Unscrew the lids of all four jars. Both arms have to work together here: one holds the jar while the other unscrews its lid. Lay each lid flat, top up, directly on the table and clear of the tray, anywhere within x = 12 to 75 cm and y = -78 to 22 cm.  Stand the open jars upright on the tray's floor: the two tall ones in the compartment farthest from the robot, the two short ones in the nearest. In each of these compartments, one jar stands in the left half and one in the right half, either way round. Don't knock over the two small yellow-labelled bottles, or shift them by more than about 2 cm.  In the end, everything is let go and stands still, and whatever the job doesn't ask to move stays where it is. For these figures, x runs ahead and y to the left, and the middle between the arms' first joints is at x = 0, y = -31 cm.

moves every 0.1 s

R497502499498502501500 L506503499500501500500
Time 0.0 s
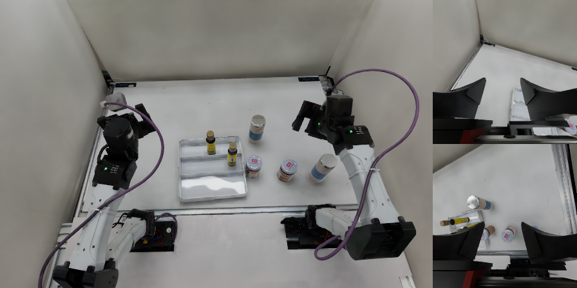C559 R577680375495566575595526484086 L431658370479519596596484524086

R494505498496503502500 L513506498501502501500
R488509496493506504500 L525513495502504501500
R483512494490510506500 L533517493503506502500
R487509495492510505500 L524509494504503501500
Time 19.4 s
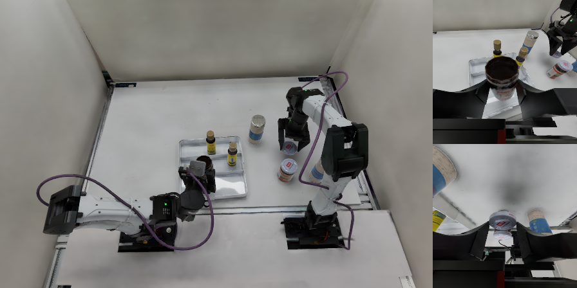C559 R572719372498600496599502488062 L487696342526512596596490475061

R515537504504512497490 L475539503500494512490
R511534507505510498490 L481546503500494511490
R508529511506508498490 L485547503501494510490
R507523512506506498490 L489542503501495507490
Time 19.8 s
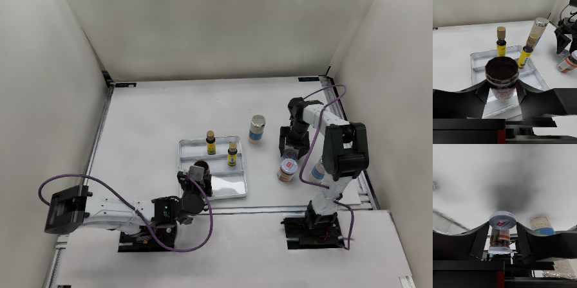C559 R574729370498600496598501482062 L484706342525516596597496476061

R506519512505505498490 L490536504501495505490
R506515512505504498490 L490528504502495502490
R506513511505504498490 L491525504502495502490
R506510509504503498490 L490523504502495503490
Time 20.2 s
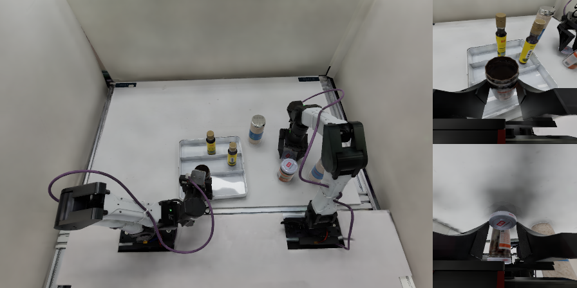C559 R574734371498600498598501481062 L484713342525516596597496476061

R506509508503503498490 L489521503502495504490
R506507509503503498490 L489519503502495504490
R506508507502503498490 L487520503501495505490
R506507506502503498490 L485520503501495505490
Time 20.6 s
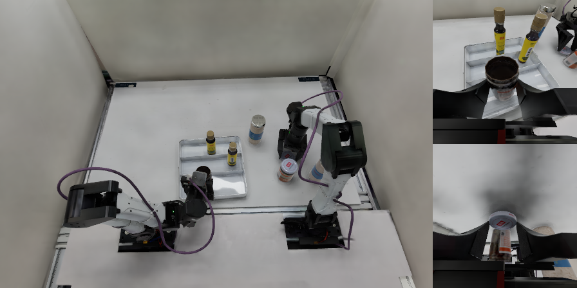C559 R574736371498600498598502481062 L485716342525515596597495476061

R506506505502503498490 L484520503501494505490
R506504506502503498490 L485522503502495506490
R506502506502503498490 L484520503502495507490
R506502506502503498490 L483516503502495506490
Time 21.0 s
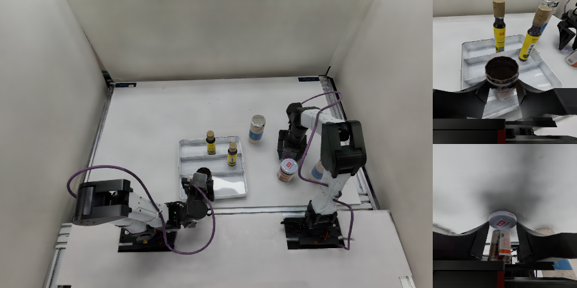C559 R574737371498600498598502481062 L485719342525515596597494476061

R506501506502503498490 L483510503502495506490
R506501506502503498490 L484510503502495506490
R506501505502503498490 L483511503502495507490
R504501504 L483511503502495507490
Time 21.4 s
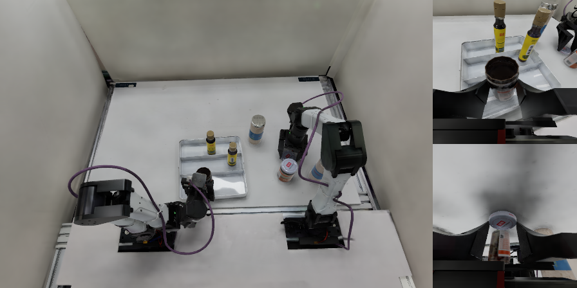C559 R575737372499600500598501479062 L485719342524515596597493476061

R502500503 L483511503501495508490
L487507503501496506490
L493503502501497504490
L495503501500498504490
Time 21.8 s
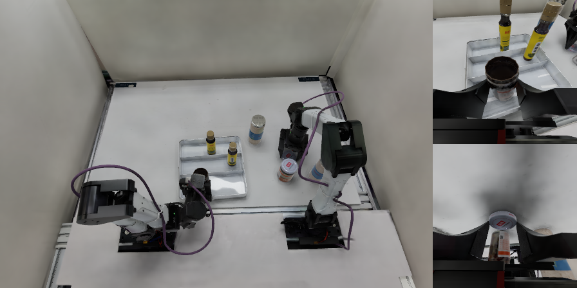C559 R576737373500600500598500478062 L482720342521514597598497480061

L496503501500499503490
L498503500
L499501500
hold
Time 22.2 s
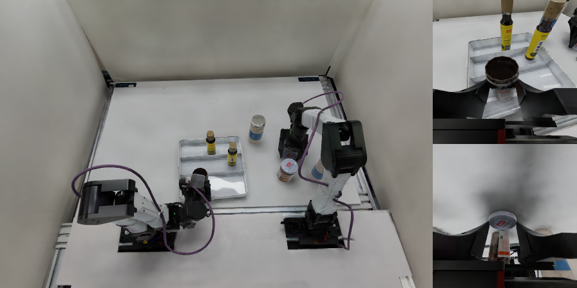C559 R576737373500600500598500478062 L481721342520515597598499480061

R500500500500500500526 L500501500500500501526
R499500500500500500526 L500501500500500500526
R499500500500500500524 L500500500500500500524
L502502499
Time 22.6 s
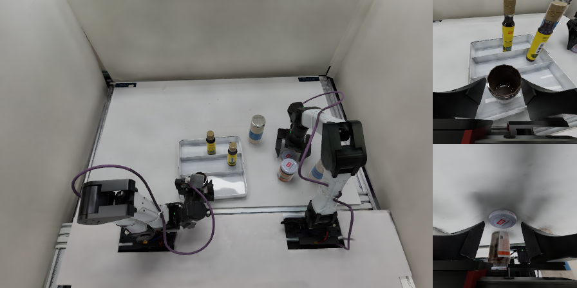C559 R576737373500600500597500478086 L481720343518514597598498482085

R500500500 L502503499
L502503499
L502503499
R500493500 L502501497
R500487499 L501498496
R500473500500502501500 L500494493
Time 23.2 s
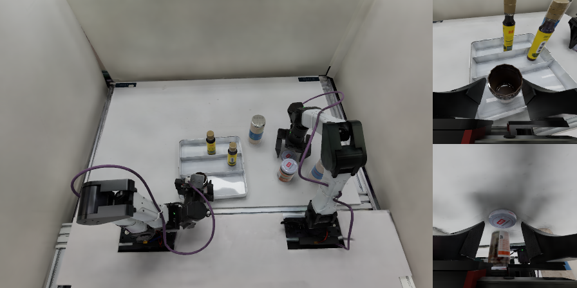C559 R576737372500600499597500478086 L480720343518514597598500482085

R499459502500504501500 L500488490
R497446507502509501500 L500485488
R496439509504514502500 L498485487
R496445505503515502500 L494490489499499503500
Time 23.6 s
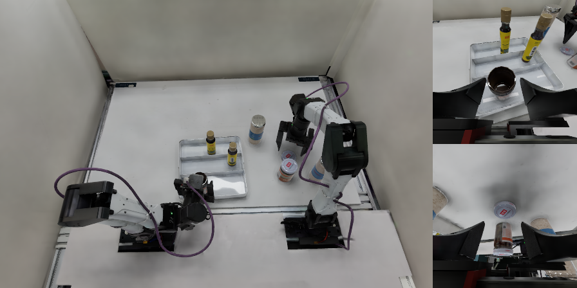C559 R575726376500600501595500470086 L482715340521514597598496480085

R495447503502518503500 L492492490500499505500
R493447503501521503500 L491492490500498505500
R493458501500517503500 L491494493501498504500
R491457503501519504500 L496485495501500503500
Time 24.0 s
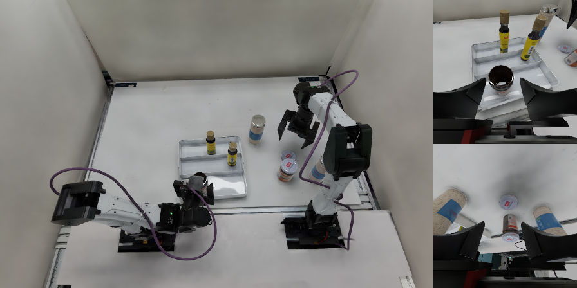C559 R574714379500600503589501455086 L481713337521516597598498479085

R489458502501521505500 L499477496501501503500
R486454506501525505500 L515466496502506503500
R483454509502527505500 L529460496502510504500
R480462508501525505500 L538469498503514507500
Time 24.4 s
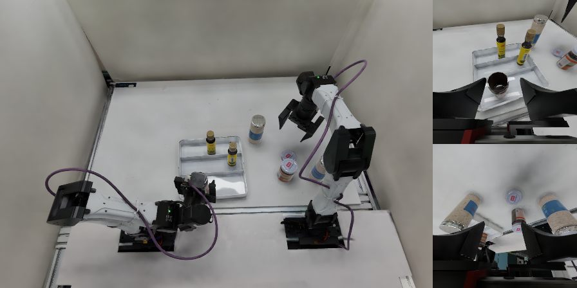C559 R572703383499600508577506436086 L485703337524515596597499476085

R478472505498523505500 L546476499503516506500
R476479504497520505500 L550481499504517505500
R473483505497519505500 L554482501505518503500
R473484507498519504500 L557481502506519499500
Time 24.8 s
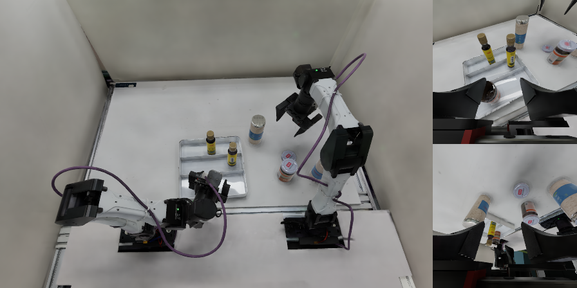C559 R566698386499600507562507422086 L497701338535515592593509463085

R472484508499519504500 L560480503506519497500
R478487505499514504500 L546481501505516496500
R477489504499514504500 L547480500505516494500
R476489505499514504500 L549481501506517494500
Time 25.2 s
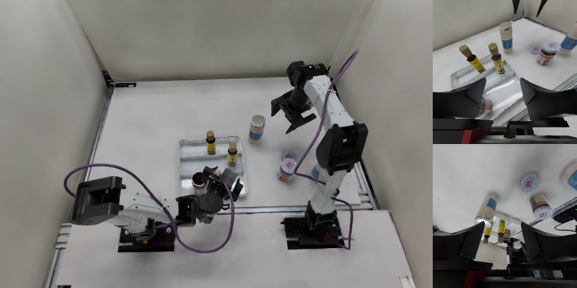C559 R561695388498600507550508414086 L509700340546512588587512453085

R471489509499516504500 L556484503507518494500
R476490506499512503500 L545486501506515495500
R474492506498514503500 L543484500507516494500
R475494506498515503500 L540481499507515493500
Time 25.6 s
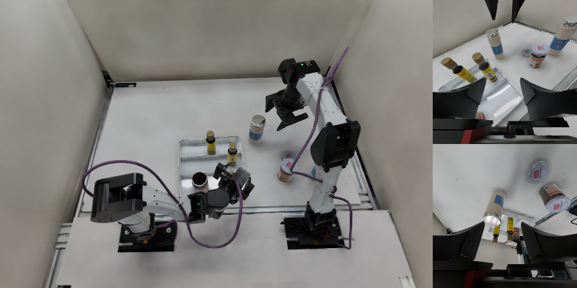C559 R554694392497600508538508408086 L520701342555509583581515444085

R473493507498515503500 L541483501507515493500
R478494504499512502500 L533485499505512494500
R481495502498511502500 L527484498505511493500
R484495501498510501500 L522483497504509493500
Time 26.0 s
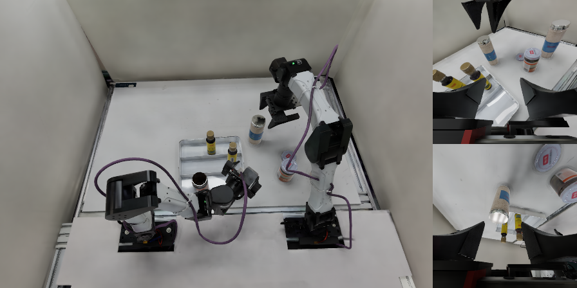C559 R547695394497600507527508404086 L527701343562506578576517438085

R485495502499509501500 L521485498504508494500
R485496501499507501500 L518487498503507495500
R488496500499506501500 L517487498503507495500
R491495499499505501500 L514487497502506495500
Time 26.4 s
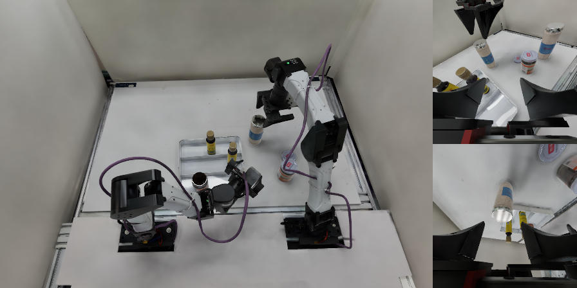C559 R544695396497600507520507402086 L530700344565504576574518435085

R491495499499504501500 L512487497502505495500
R491495499499504500500 L510488496501504495500
R489495499499504501500 L510488497501504495500
R491495498499503500500 L509489497501504495500
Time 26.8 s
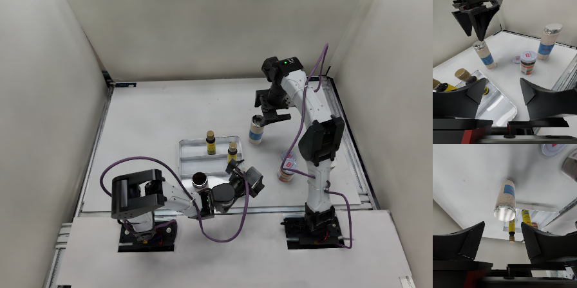C559 R542695397497600507515507401086 L531700344566504575574518435085

R494496496 L509489497501504495500
R496495496 L508490497501503496500
R497495496 L505493498501502497500
R497494496 L503496499
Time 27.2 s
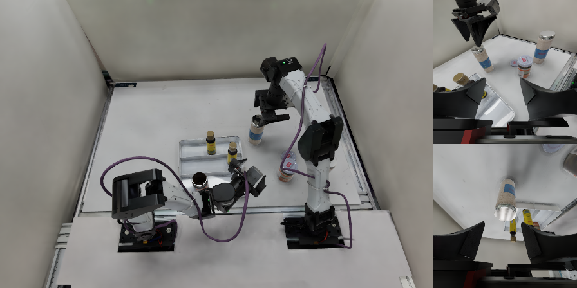C559 R541695397497600506513507401086 L533697343568500573573515433085

R497494496
R498495496
R499498497
R500499498
